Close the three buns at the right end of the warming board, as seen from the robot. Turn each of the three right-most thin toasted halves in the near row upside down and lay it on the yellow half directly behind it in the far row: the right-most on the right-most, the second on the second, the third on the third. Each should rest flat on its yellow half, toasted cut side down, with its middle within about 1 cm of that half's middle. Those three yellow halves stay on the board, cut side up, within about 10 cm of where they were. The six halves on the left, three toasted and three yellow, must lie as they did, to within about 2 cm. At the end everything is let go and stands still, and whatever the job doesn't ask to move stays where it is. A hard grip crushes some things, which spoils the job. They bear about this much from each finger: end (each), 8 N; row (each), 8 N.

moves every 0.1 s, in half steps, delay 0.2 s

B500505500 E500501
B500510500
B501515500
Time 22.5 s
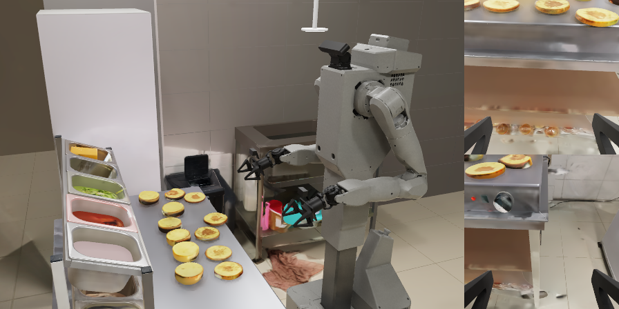C520 R510714770412535467464498593089e661704823 L556716655413536466463498593089e701705720 E500542

B501518500
B501519500
B502520500
B502520500
B502520500
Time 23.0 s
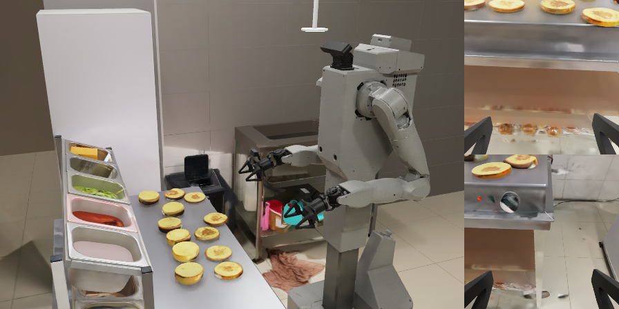C520 R512714766412535467464498593089e662704819 L558716651413536466463498593089e703704716 E500542

B502520500
B502520500
B502520500
B502520500
B502520500
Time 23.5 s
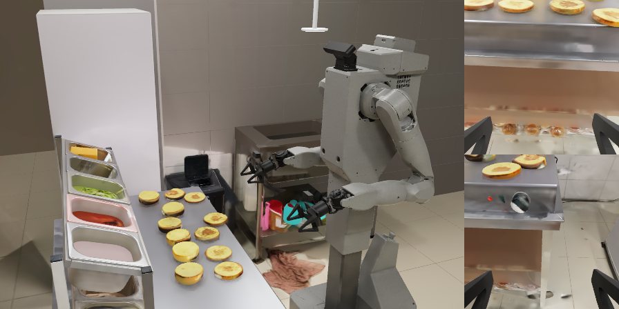C520 R514714760412535467464498593089e665704813 L560716645413536466463498593089e705704710 E500542

B503519500
B503519500
B503519500
B502520500
B502520500
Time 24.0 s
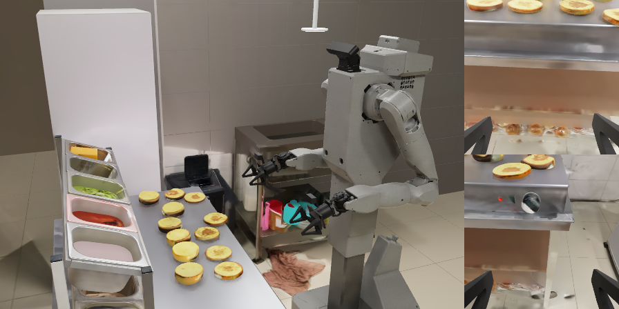C520 R516714754412535467464498593089e667704807 L562716639413536466463498593089e707704704 E500542

B502520500
B502520500
B502520500
B502520500
B503520500
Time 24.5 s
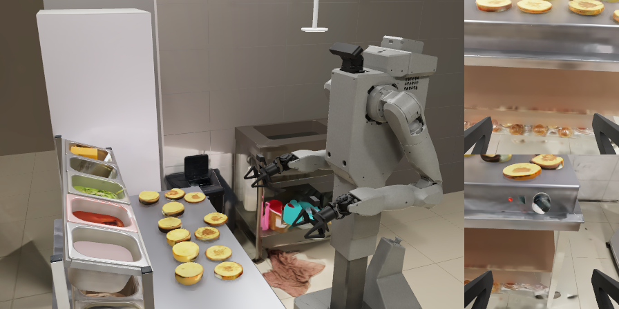C520 R518714748412535467464498593089e669704801 L564716633413536466463498593089e709704698 E500542

B503519500
B503519500
B502519500
B502520500
B502520500
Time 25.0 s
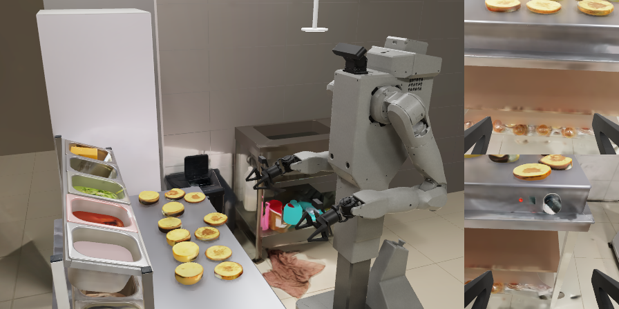C520 R520714742412535467464498593089e671704795 L566716627413536466463498593089e711704692 E500542

B502520500
B502520500
B503520500
B503520500
B503520500
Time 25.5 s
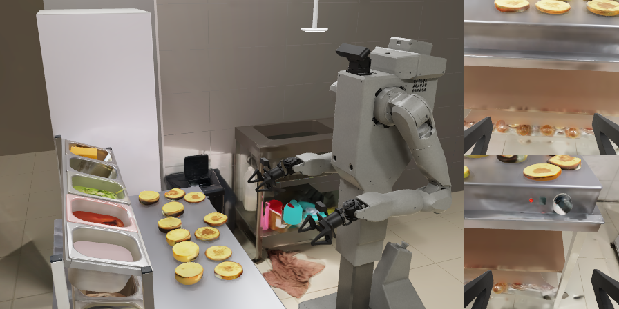C520 R522714736412535467464498593089e673704789 L568716621413536466463498593089e713704686 E500542

B502520500
B502519500
B502519500
B502519500
B502520500
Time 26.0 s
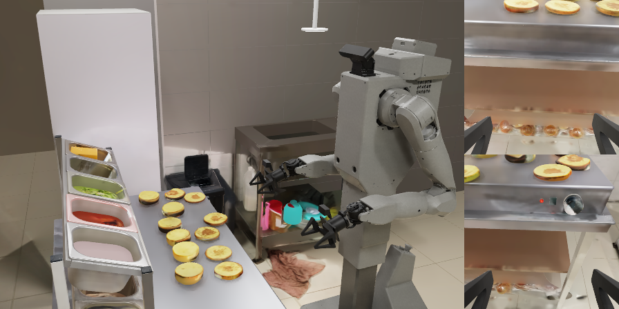C520 R524714730412535467464498593089e675704783 L570716615413536466463498593089e715704680 E500542

B502520500
B503520500
B503520500
B502515500
B502510500
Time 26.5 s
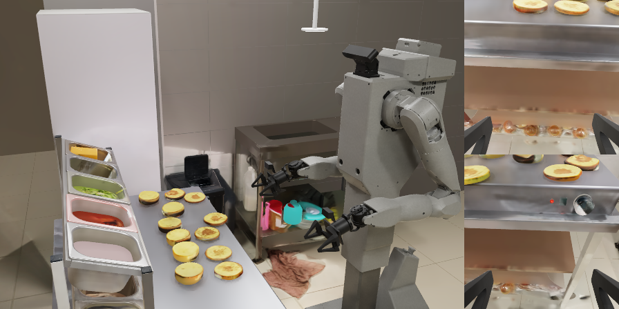C520 R526714724412535467464498593089e677704777 L572716609413536466463498593089e717704675 E500542

B501505500
hold
hold
hold
R474486496501500496500
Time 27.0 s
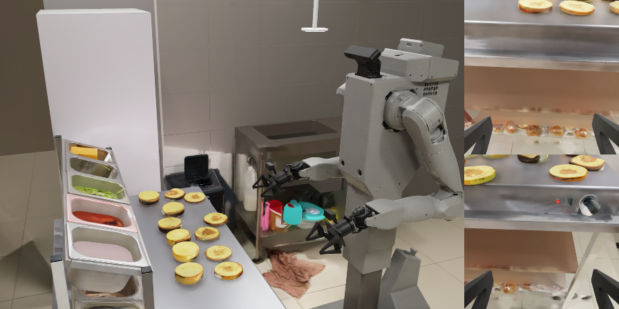C520 R527714721412535467464498593089e677705774 L573716606413536466463498593089e718704672 E500542

R447472492503500493500
R431458489502500494500
R426452490500500496500
R430458491500498494500
R435464491503498493500e411522492
R430464491503500493500
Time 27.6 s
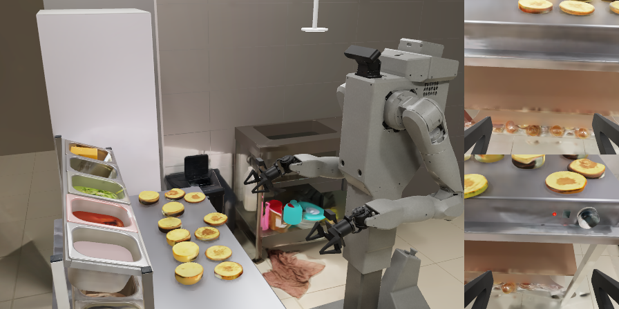C520 R516708719415541468464499593089e663710770 L573716606413536466463498593089e718704672 E500542

R426470490503500493500
R428474491503500493500
R426482490503500493500
R423490493501500492500
R426496492502500490500e407498495
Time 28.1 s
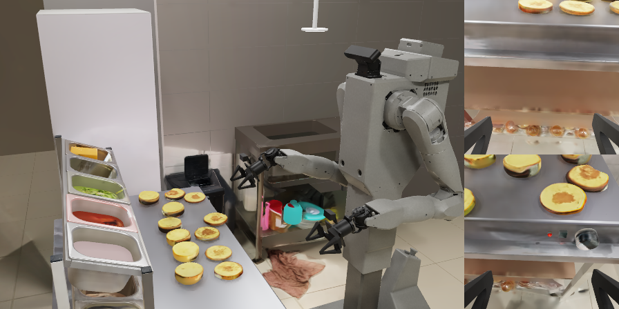C520 R500703717419549468463499593089e641713767 L573716606413536466463498593089e718704672 E500542

R426494492504500491500e387484562
R422496495506500491500
R421500498506498490500e365458611
R416502505508500490500e370454592
R421494505507500492500e382454569
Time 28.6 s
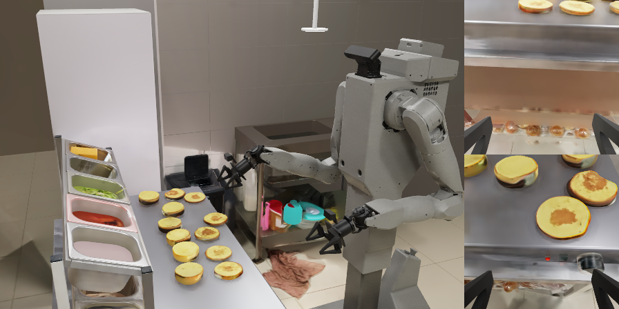C520 R486703714423555468463502593089e620711772 L573716606413536466463498593089e718704671 E500542

R431490506507500494500e403460547
R447486509
R465492507503502499500
R481502494e467482517
R485504494e465478527
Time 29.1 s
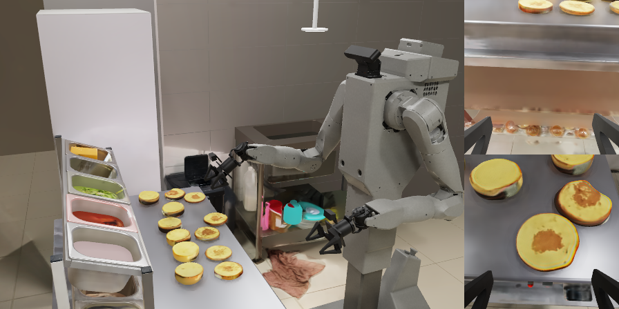C520 R471702715426561471463500593089e600703784 L573716606413536466463498593089e718704672 E500542

R481496503503500499500
R474488511
R478492500e468476526
R487496495e468472537
R490498503
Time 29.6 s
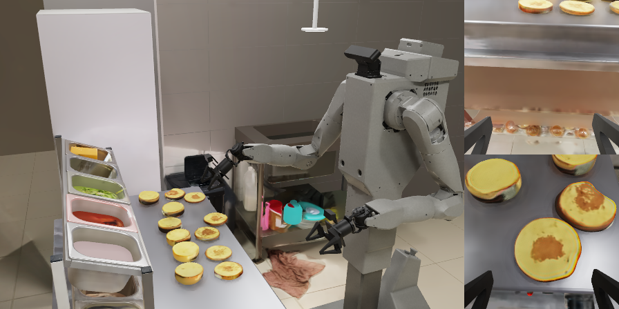C520 R468703713428563471463501593089e594700787 L573716606413536466463498593089e718704671 E500542

R484490519
R493492506
hold
hold
hold
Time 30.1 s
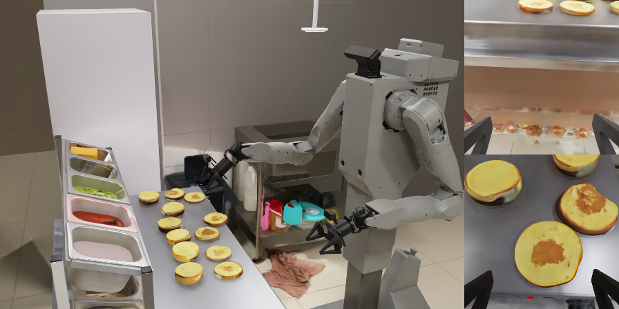C520 R467703713428563471463501593089e590697791 L573716606413536466463498593089e718704672 E500542

R476508490501496498485
R453514479501490496485
R434514476501488496477e425450511
R426502485502490501486e420442515
R422496495504490501477
R425500494504492500485
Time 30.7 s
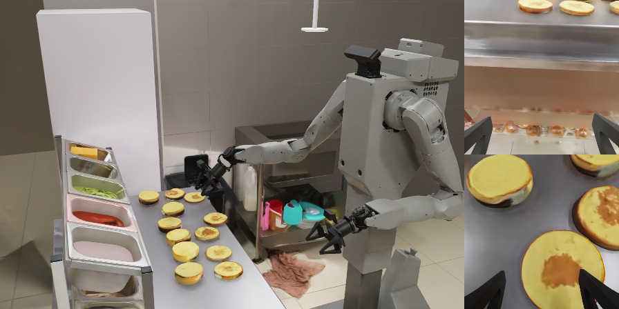C520 R461709707433566466456502590062e582692790 L573716606413536466463498593089e718704671 E500542

R429506484503490497476
R435510474501488496486e434450482
R446516478500494500493e449460482
R455518484
R468518498
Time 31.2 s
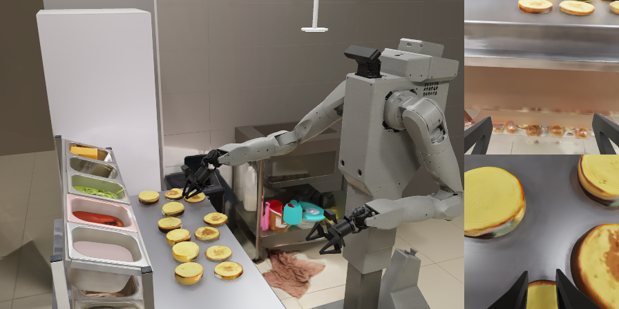C520 R445713702438568462448500585025e567682787 L573716606413536466463498593089e718704671 E500542

R486526498
R503526493
R506518491e494492504
R504512500e495490513
R506512507
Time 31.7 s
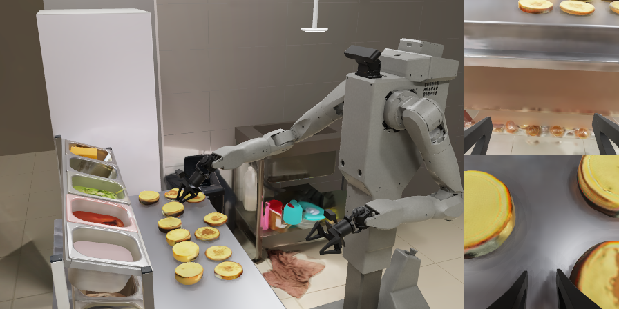C520 R440717701437567461448500585026e563679784 L573716606413536466463498593089e718704671 E500542

R509514515
R516518513
R533518524
R547518532
R557520540e531498562
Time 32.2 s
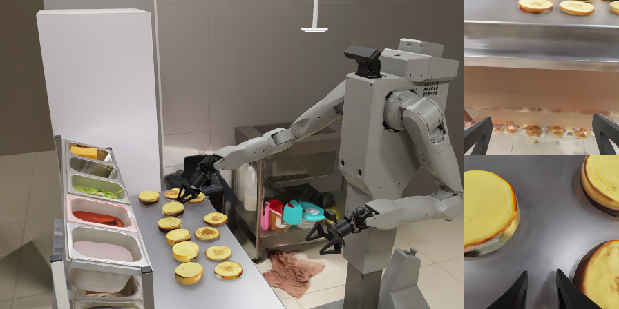C520 R441717701436566460448501585026e564678787 L573716606413536466463498593089e718704671 E500542

R556520542e528494563
R538518535
R523518524
R512504513
R512492507
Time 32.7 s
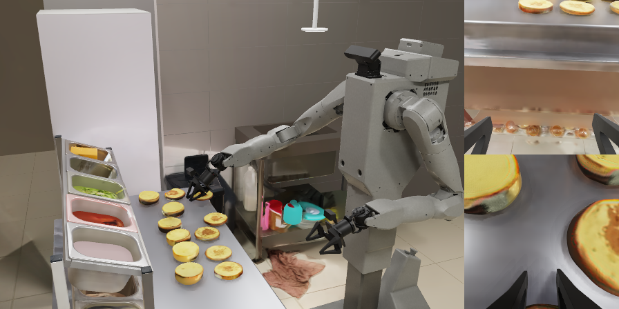C520 R450717708436566460448501585026e569678798 L573716606413536466463498593089e718704672 E500542

R507464503501500498500
R502440501499500504500e490476524
R497452503498500506500e492478520
R493472506
R496494505
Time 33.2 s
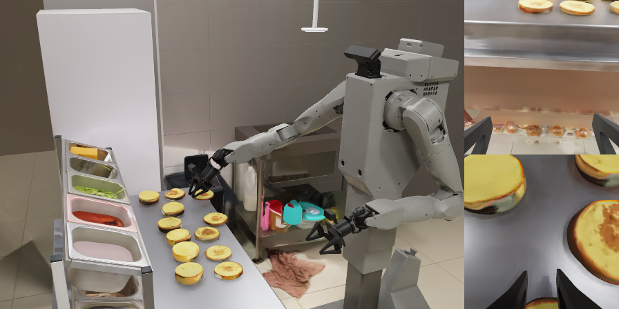C520 R453712708437566460448501585026e569677801 L573716606413536466463498593089e718704672 E500542

R502504501
R503504499
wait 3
R525500482500502500511
R545498462500504500511
R561500445496502499506
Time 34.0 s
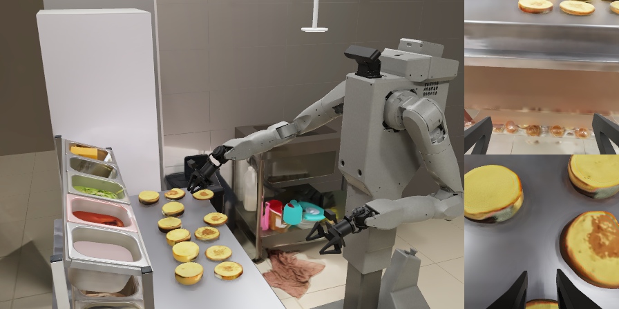C520 R452709709435565461449499586028e569675802 L573716606413536466463498593089e718704672 E500542

R565502440496502499511
R564502448498504499511e515520491
R558496452498504499506e509512493
R557492450498502499511
R551486454497506501511
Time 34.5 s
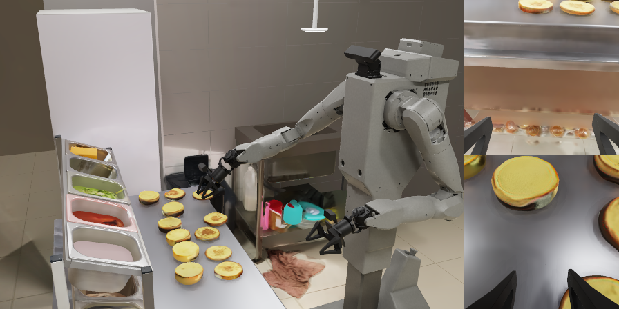C520 R465710698433565464452500588046e573681799 L573716606413536466463498593089e718704672 E500542

R554490451496504500507
R561498445496502499511
R562500447498504499511e515524474
R558496448498504499506e511522472
R552496441498504499512
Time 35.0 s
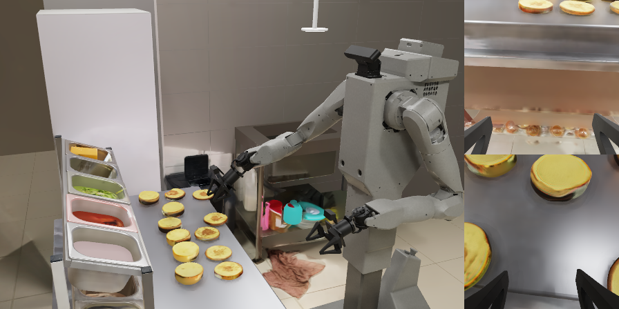C520 R477707688430564467457499590064e576687794 L573716606413536466463498593089e718704672 E500542

R544496438498506499512
R541496437496504500507
R533500435496502500513
R516502450498502499512
R503500460500504500507e512522449
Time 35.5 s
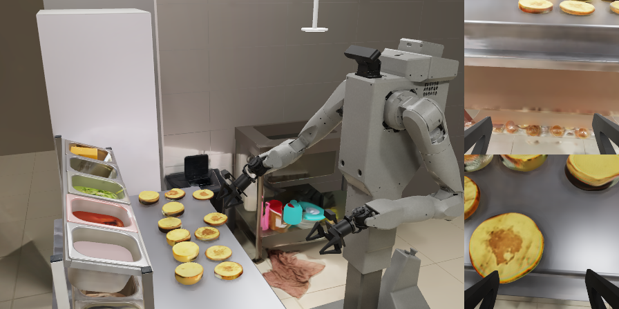C520 R489707674429563469460500592081e579693784 L573716606413536466463498593089e718704672 E500542

R498496469e514520454
R502496473
R508502475
R505504483500502500500
R500502489e513512477
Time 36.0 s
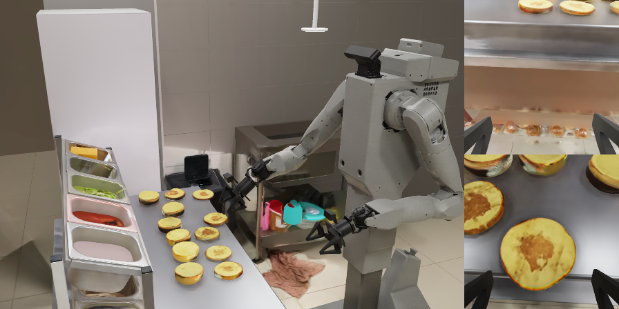C520 R491707665428563470462501592089e581697774 L573716606413536466463498593089e718704672 E500542

R492500493e511510478
R491500490
R490502494
R492498499
R494494500
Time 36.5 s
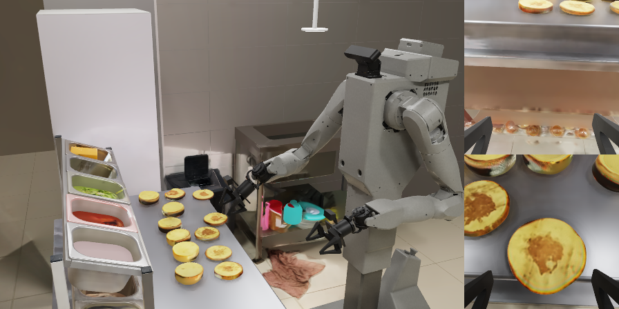C520 R490709662428563471463501593089e583698769 L573716606413536466463498593089e718704672 E500542

R496494500
R496496500
R496494500
R498496499
hold
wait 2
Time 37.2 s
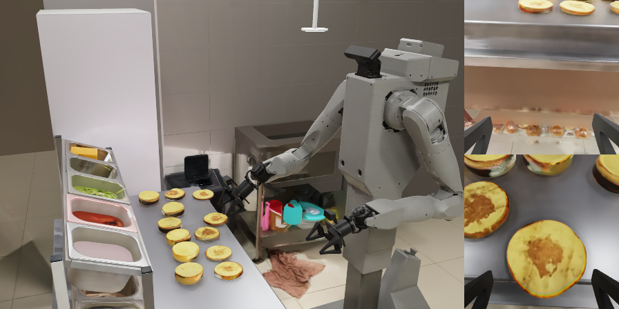C520 R490708662428563471463501593089e582698768 L573716606413536466463498593089e718704672 E500542

R475502492501500498494
R450506484502500494494
R435504480502500494489
R436498472500500496493
R439502475502500494490e468480450
R438506477503500493494
R453518477
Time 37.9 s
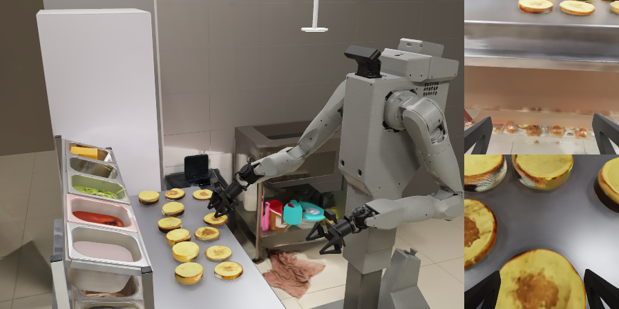C520 R477710660430566472463500593074e575694763 L573716606413536466463498593089e718704672 E500542

R462526482
R479530487
R491534496
R500524496
R503518497
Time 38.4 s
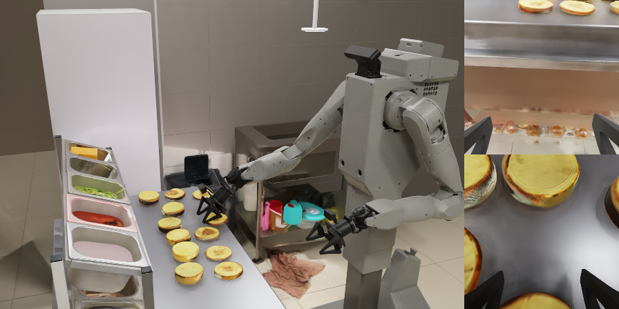C520 R467715656432568473463500593069e570691755 L573716606413536466463498593089e718704672 E500542

R507514499
R509514499
R514516502
R520518504
R529518508
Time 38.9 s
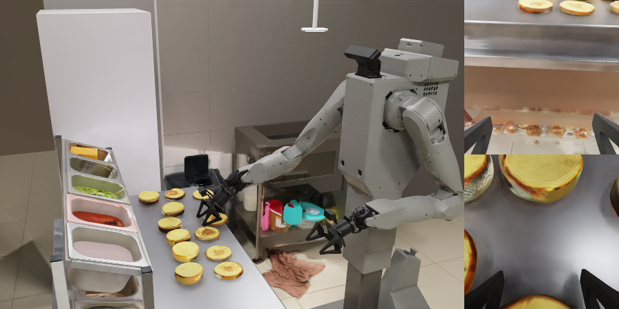C520 R467717656432568473463500593069e571691756 L573716606413536466463498593089e718704672 E500542

R534518512
R527518513
R519516512
R512502507
R510490506
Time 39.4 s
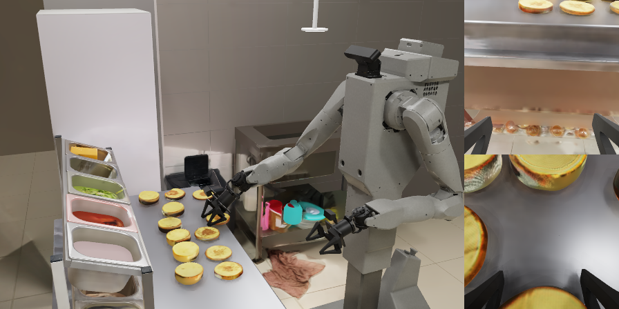C520 R472718656431567472463501593069e573693758 L573716606413536466463498593089e718704672 E500542

R506464502499500502500
R499436502497500507500
R497454501496500505500
R499482502
hold
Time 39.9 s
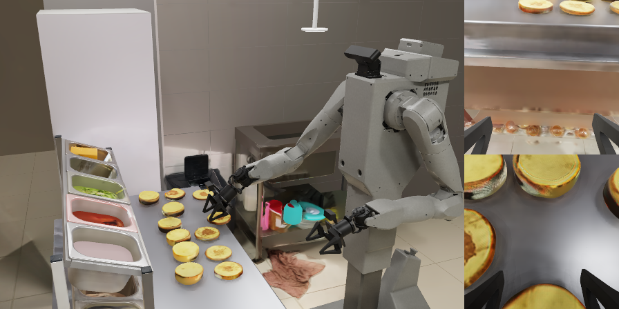C520 R473710657430566472462500593069e574693759 L573716606413536466463498593089e718704672 E500542

R501506503
R501506503
R501506503
R502504501
R502504501
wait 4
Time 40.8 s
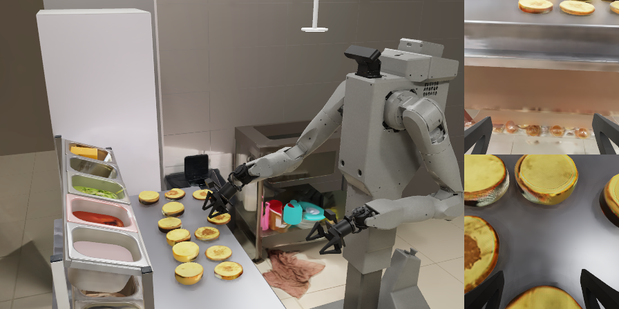C520 R473709657430565471462501593069e574693759 L573716606413536466463498593089e718704672 E500542

hold
R513494505489510500500
R524486510476520501500
R537488511468524500494
R547492502468522498494
R548492500468520498494e588550469
R542488504466520499500e594550458
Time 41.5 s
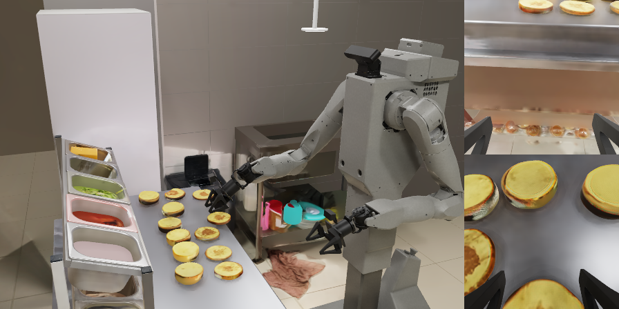C520 R476706661425560472476515596065e581698759 L573716606413536466463498593089e718704672 E500542

R544492503464522498500
R551500497465518497500
R544500503466518499494
R534494512466520499494e598528455
R535498510466518499494e606526446
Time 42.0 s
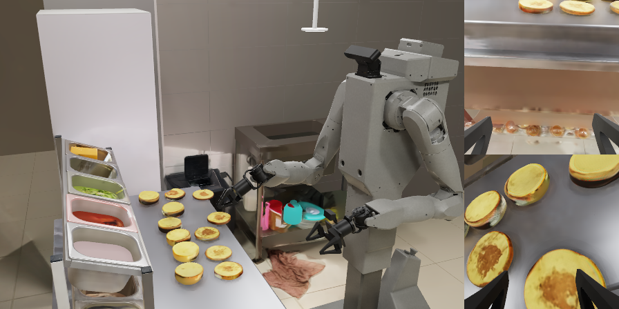C520 R485704662420552469493542590059e600707753 L573716606413536466463498593089e718704672 E500542

R543504506462520498500e609522445
R553508496460516497500
R546510504464516498500
R533502515464518498494
R532502517464516498494
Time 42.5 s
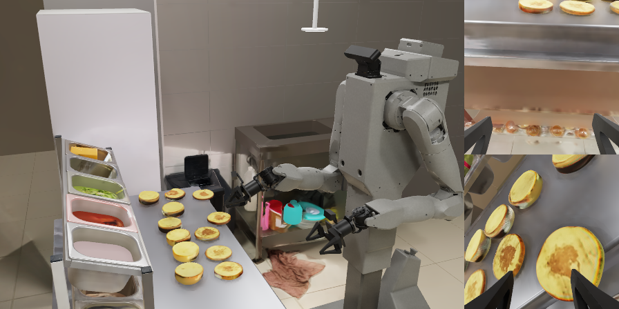C520 R494703664416543468506568573052e621712745 L573716606413536466463498593089e718704672 E500542

R533506509462514498494
R534510507462514498500
R528520505462514498500e542502513
R521526506464514498500e531502525
R510536508470510501494
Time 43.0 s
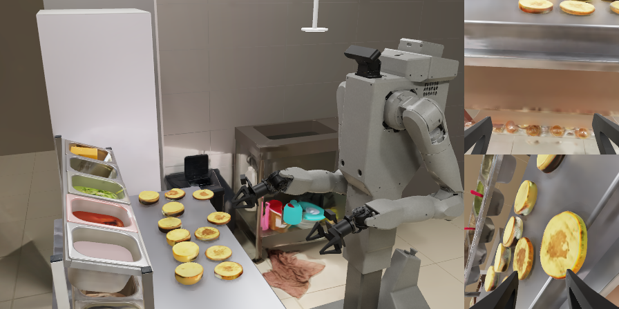C520 R500705668412533467516588546043e637713743 L573716606413536466463498593089e718704672 E500542

R500540511474510500494
R503542503477508497500e507502514
R504522495486504497500e489504528
R498512499491502501500
R487508510490506503500
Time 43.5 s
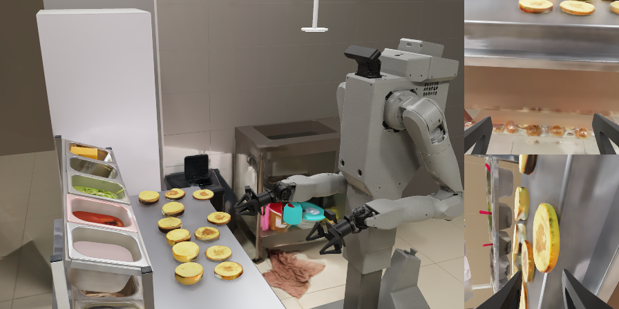C520 R503713668410526466520596521037e642713745 L573716606413536466463498593089e718704672 E500542

R492508503488504502500e490502513
R500514494489502500500e488502519
R500512496491502501500
R491510507491504501500
R495506502491504501500e492500510
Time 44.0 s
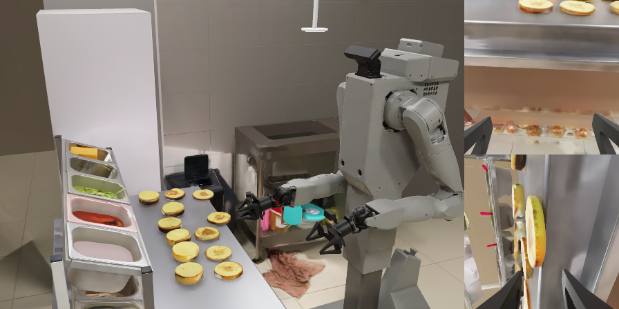C520 R503717668409523466520597512037e641714750 L573716606413536466463498593089e718704672 E500542

R499504497e491500511
hold
R495494502
R495492502
R496492500
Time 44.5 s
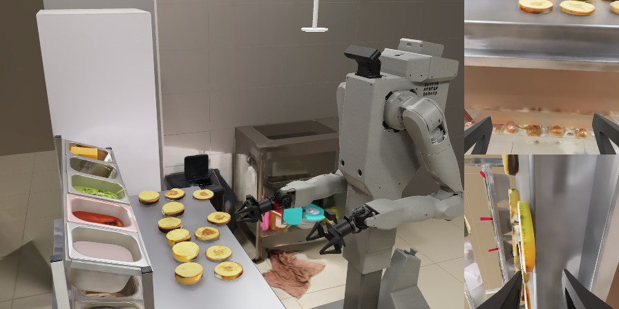C520 R503719668408522467521597507037e640714751 L573716606413536466463498593089e718704672 E500542

R496494500
R497496501
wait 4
R478500491
R458498485499500502500
R453494483
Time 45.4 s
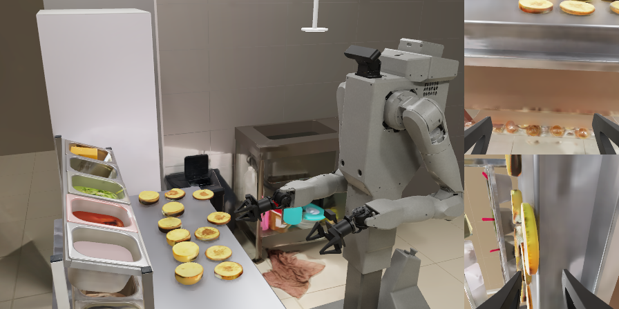C520 R502718668408522467520598507037e639714751 L573716606413536466463498593089e718704672 E500542

R459488484e452498496
R471494480e459498501
R476498484
R478500495
R486500497
